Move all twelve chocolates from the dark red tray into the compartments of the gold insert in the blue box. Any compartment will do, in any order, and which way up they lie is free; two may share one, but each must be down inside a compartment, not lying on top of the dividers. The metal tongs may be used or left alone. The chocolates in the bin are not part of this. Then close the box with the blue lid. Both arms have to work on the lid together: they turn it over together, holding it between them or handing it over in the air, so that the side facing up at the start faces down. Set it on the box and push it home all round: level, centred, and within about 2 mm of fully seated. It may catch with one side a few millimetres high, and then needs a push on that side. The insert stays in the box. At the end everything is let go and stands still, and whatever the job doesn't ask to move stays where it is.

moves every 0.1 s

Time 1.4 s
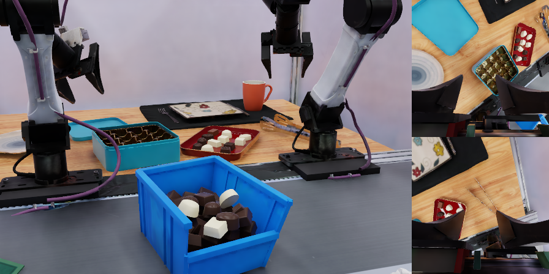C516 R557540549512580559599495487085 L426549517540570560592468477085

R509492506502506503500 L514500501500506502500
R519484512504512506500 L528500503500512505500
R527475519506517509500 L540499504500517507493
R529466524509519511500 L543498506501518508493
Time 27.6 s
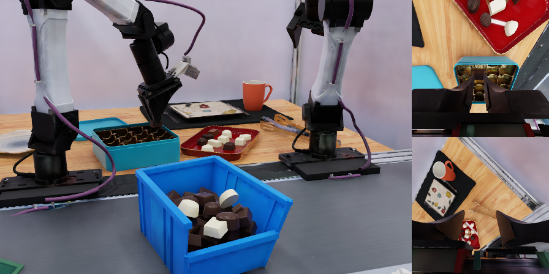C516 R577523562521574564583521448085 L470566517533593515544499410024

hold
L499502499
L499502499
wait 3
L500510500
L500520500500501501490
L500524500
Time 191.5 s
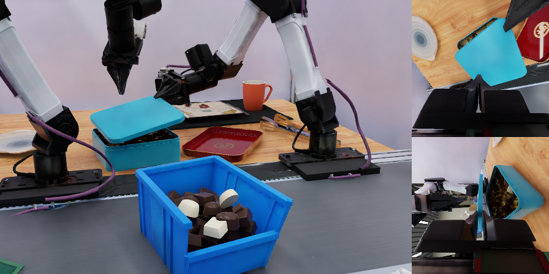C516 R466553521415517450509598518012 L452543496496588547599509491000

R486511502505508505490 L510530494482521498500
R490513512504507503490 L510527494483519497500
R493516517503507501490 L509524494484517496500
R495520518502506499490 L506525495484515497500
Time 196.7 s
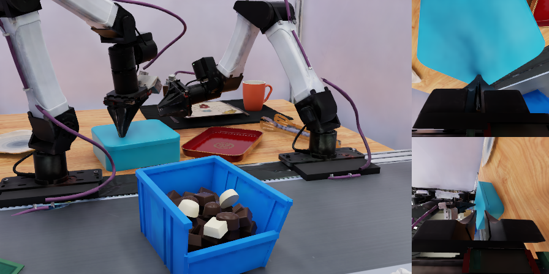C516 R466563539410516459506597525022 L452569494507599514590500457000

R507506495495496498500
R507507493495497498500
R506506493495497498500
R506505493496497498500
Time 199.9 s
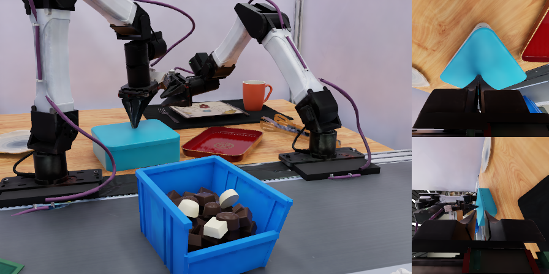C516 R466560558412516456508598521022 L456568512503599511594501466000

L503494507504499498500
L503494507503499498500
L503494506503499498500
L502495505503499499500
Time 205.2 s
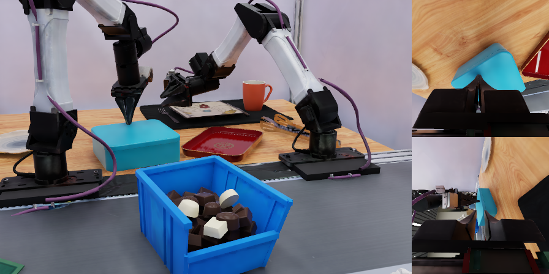C516 R466560558412516456508598521022 L450568523505598521598499482000

L491530483493502502500
L491533482492502503500
L490535480492502503500
L490538479490502503500
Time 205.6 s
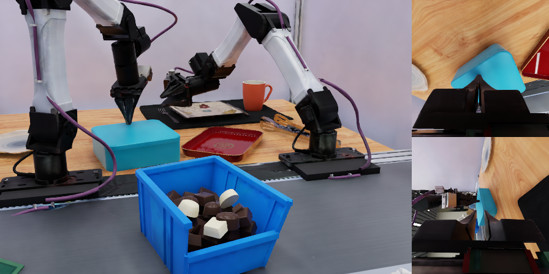C516 R466560558412516456508598521022 L450568523506597525598498482000

L489539478489502504500
L489539478488502504500
L489539478488502504500
L489539478487502504500
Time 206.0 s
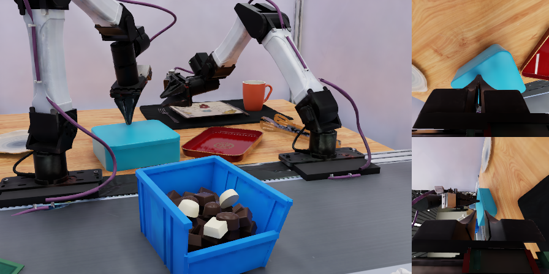C516 R466560558412516456508598521022 L450568523507596526598498482000

L489539478487502505500
L489539478487502505500
L489539478487502505500
L489539478487502505500
L489539478487502505500
L492528482487504505500
L494517486487506505500
L498501491487510505500
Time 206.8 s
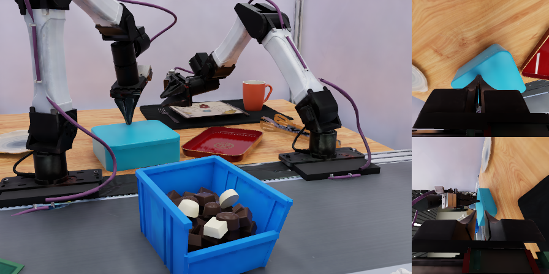C516 R466560558412516456508598521022 L450568523506596525598498482000

L501485496488512505500
L508483483491514504500
L514487467493514503500
L512500458492512503500
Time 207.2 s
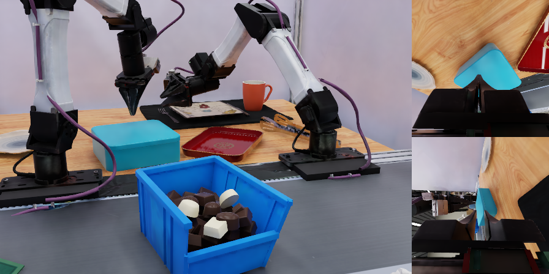C516 R466560558412516456508598521022 L454562522507597522596500471000

L510505451492511503500
L507509451492509503500
L503517458492506503500
L502522467493504503500
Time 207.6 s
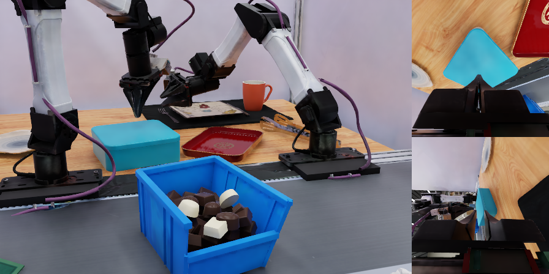C516 R466560558412516456508598521022 L459561511508598519592500461000

L497525478494501503500
L495525487495500502500
L495522491497500501500
L496520492
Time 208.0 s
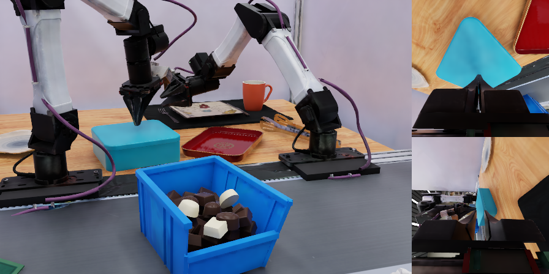C516 R466560558412516456508598521022 L458566508507598517592500461000

L493524488497500501500
L490527484497500501500
L488528481497500501500
L500500500500500500500
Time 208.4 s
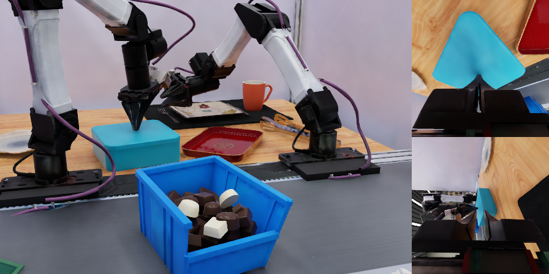C516 R466560558412516456508598521022 L458568507508598518592500461000

L500500500
hold
L498503498497500502500
L496508494496500503500
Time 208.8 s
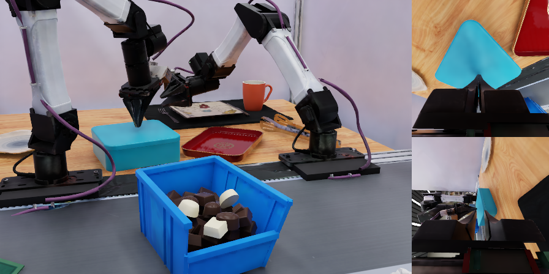C516 R466560558412516456508598521022 L459566509510597521592499461000

L496508493496500503500
L496508493496500503500
L496508493496500503500
L495494493496500502500
L495478493496500502500
L491460486498500501515
L488446479499501500515
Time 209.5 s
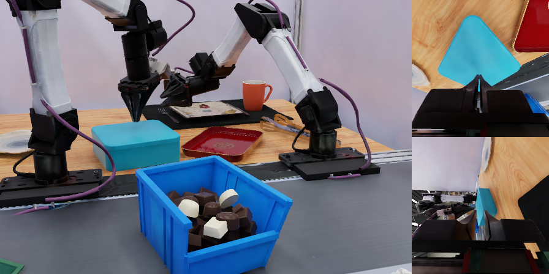C516 R466560558412516456508598521022 L458561507508598519592500461008

L481442469499501500526
L476440461498500501516
L476447462497500501521
L477455463496500502512
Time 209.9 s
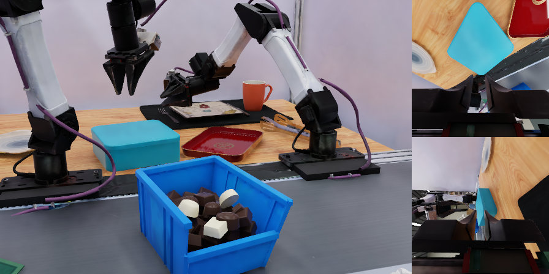C516 R466560558412516456508598521022 L453543500509597521592500461035

L483473472496500502508
L489487481496501502500
L494497488496501502500
L497499494
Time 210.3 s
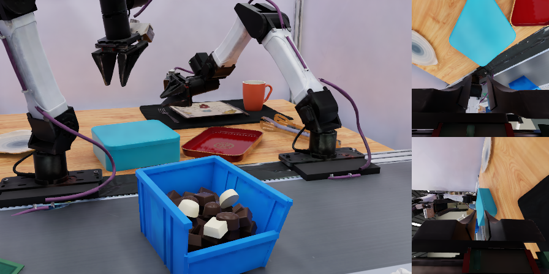C516 R466560558412516456508598521022 L449538494508598518592500461039

L499498497
L500498499
L501498499
hold
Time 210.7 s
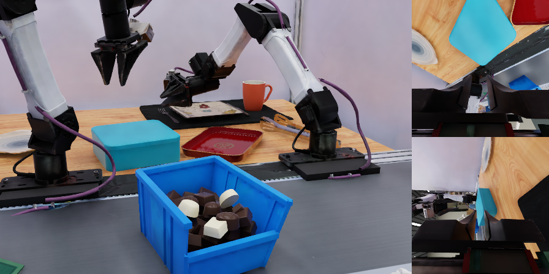C516 R466560558412516456508598521022 L449537494507598518592500461039

hold
hold
hold
hold
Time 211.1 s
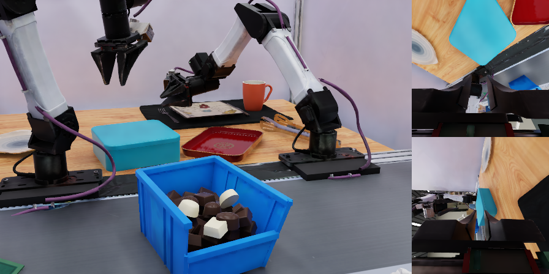C516 R466560558412516456508598521022 L449537494507598518592500461039

hold
hold
hold
hold
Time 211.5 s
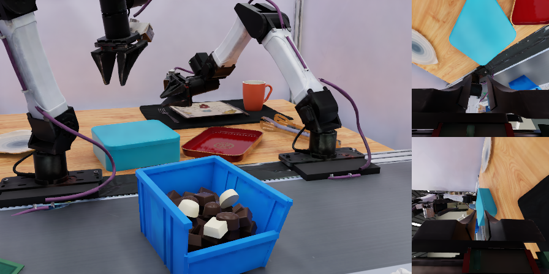C516 R466560558412516456508598521022 L449537494507598518592500461039

hold
hold
hold
hold
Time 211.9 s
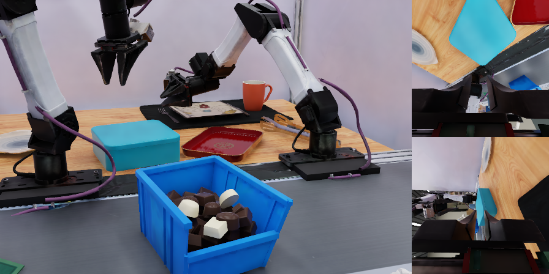C516 R466560558412516456508598521022 L449537494507598518592500461039

done
